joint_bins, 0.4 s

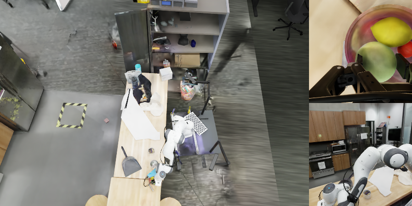R joints 57 39 -1 -102 -25 150 -46, 404 568 48, 27 3 -96, -80 -54 -25, 53. Camera 425 956 2787, -5 -46 -89, -99 11 -1

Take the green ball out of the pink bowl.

128 128 128 128 128 128 128 37
